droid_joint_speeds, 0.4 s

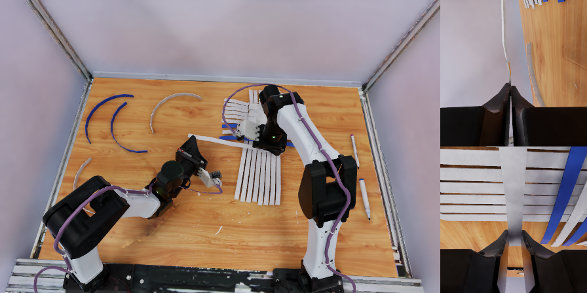R joints 14 126 107 -73 -4 -69, 394 -227 68, -7 6 -100, 99 -12 -7, 14. L joints -40 114 40 62 -12 92, 412 48 98, 86 -45 -22, -16 17 -97, 1. Camera 49 -48 855, 41 1 -91, 2 -100 0

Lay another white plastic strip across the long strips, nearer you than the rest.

[0.00, 0.00, -0.01, 0.05, 0.08, -0.04, 1.00, -0.09, 0.04, 0.09, -0.08, -0.09, 0.11, 1.00]
